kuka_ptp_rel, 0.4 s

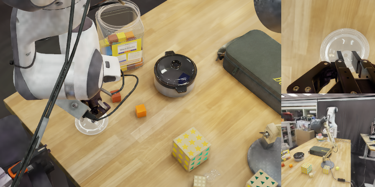R joints 14 29 7 -147 -38 175 36, 360 202 35, 0 1 -100, -36 93 1, 20. Camera 127 -459 1000, 32 53 -78, 86 -51 0

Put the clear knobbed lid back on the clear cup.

PTP_REL {A1 -6.77, A2 -7.74, A3 8.04, A4 -3.52, A5 4.90, A6 -4.59, A7 -4.48}
GRIP(0.0)
